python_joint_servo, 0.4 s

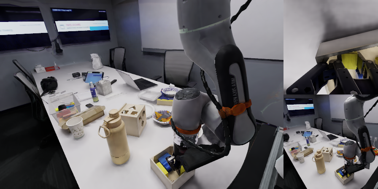R joints 36 36 -16 -155 -38 194 81, 294 154 31, 0 0 -100, 37 93 0, 29. Camera 108 470 543, 71 -56 -42, -65 -76 -9
arm.servo_j([0.626, 0.626, -0.274, -2.713, -0.656, 3.387, 1.419])
arm.gripper.move(0.029)

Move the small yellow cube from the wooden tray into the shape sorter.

arm.servo_j([0.492, 0.379, -0.154, -2.811, -0.681, 3.219, 1.395])
arm.gripper.move(0.000)
